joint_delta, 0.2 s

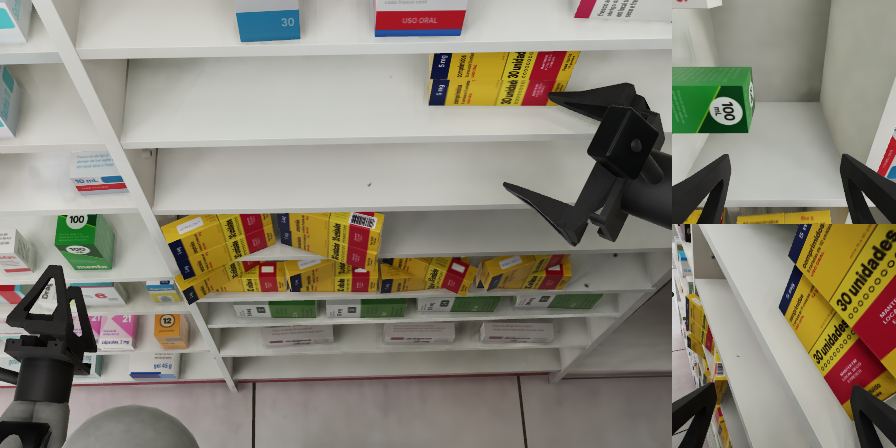R joints -20 89 -55 -132 26 -21 -4, 370 -122 156, 57 76 -31, 82 -49 30, 87. L joints 40 38 16 -92 112 20 -42, 341 369 -89, 100 -9 1, -1 1 100, 70. Camera 16 70 810, 40 -1 -92, -3 -100 0

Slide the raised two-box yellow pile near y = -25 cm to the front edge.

R497492505506510507492501 L500500500500500500500499
